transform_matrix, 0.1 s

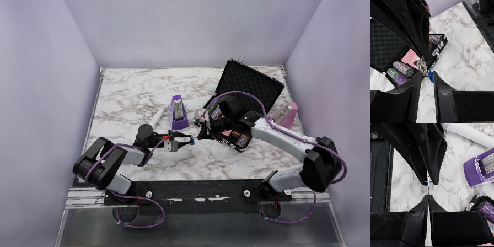R 208 -9 161, -2 84 -54, 100 2 -1, 1. L 204 29 146, 2 -100 -1, -88 -1 -48, 19. Camera -171 60 941, 50 -1 -87, -2 -100 0
right matrix: -0.002 1.000 -0.020 0.208 0.543 0.018 0.840 -0.009 0.840 -0.009 -0.543 0.161; gripper: 0.001
left matrix: -0.477 -0.879 0.018 0.204 -0.014 -0.013 -1.000 0.029 0.879 -0.477 -0.006 0.146; gripper: 0.019

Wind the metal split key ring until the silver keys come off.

right gripper: 0.000
left matrix: -0.140 -0.990 0.009 0.208 -0.002 -0.009 -1.000 0.032 0.990 -0.140 -0.001 0.150; gripper: 0.007
